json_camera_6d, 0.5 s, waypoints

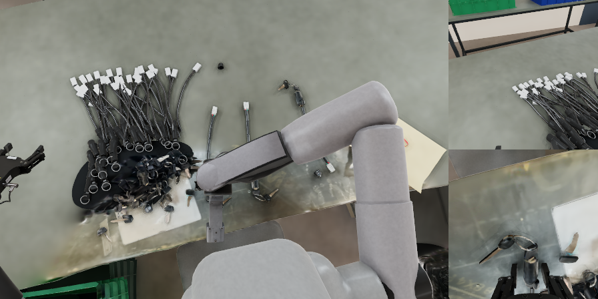R -41 105 993, -10 15 98, -99 -2 -10, 34. L -476 0 831, 9 -60 79, 99 11 -3, 70. Camera 997, 0 -29 -96
{"right": {"position": [-0.041, 0.105, 0.993], "rotation": [-0.004, 0.988, -0.155, -0.995, -0.020, -0.100], "gripper": 0.034}, "left": {"position": [-0.476, 0.000, 0.831], "rotation": [0.067, -0.790, -0.609, 0.994, 0.107, -0.029], "gripper": 0.070}}

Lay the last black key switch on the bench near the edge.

{"right": {"position": [-0.027, 0.079, 0.955], "rotation": [-0.157, 0.975, -0.157, -0.981, -0.172, -0.086], "gripper": 0.037}, "left": {"position": [-0.476, 0.000, 0.831], "rotation": [0.067, -0.790, -0.609, 0.994, 0.107, -0.029], "gripper": 0.070}}
